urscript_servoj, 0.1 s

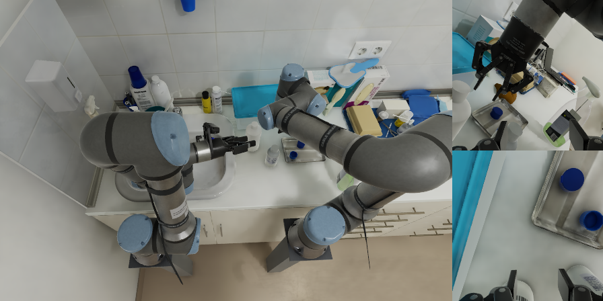R joints -64 -89 -119 -62 90 93, 451 -233 135, -1 0 -100, -92 -38 1, 45. L joints -93 -106 -152 51 23 -12, 320 -90 234, 30 -94 -18, -73 -35 59, 65. Camera -195 12 1015, 52 -1 -85, -4 -100 -1
servoj([-1.1168, -1.5581, -2.0852, -1.0736, 1.5750, 1.6276]) # right
rq_move(124) # right
servoj([-1.6152, -1.8480, -2.6542, 0.8845, 0.3949, -0.2059]) # left
rq_move(65) # left

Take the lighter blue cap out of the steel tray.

servoj([-1.1403, -1.5269, -2.1422, -1.0482, 1.5746, 1.5411]) # right
rq_move(123) # right
servoj([-1.6050, -1.9484, -2.6397, 1.0911, 0.3774, -0.3591]) # left
rq_move(80) # left
